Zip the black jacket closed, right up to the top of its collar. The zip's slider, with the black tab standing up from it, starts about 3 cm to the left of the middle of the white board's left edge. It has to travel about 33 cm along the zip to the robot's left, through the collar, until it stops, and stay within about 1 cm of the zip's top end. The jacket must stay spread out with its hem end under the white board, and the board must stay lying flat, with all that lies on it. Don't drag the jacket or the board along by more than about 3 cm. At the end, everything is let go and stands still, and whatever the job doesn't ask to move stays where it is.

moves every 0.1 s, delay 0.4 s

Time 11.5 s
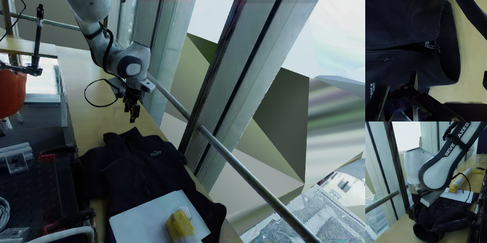C529 R467624442500600501449499586088e416489360

hold
R501502501
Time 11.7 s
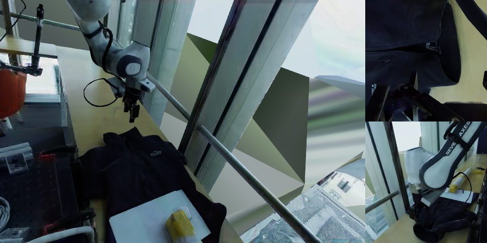C529 R467623441499600501449499586088e416488359

R502503502
R502503503
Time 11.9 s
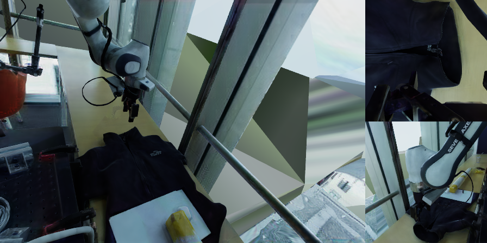C529 R466622440499600501449499586088e415486358

R502502503
R502502503
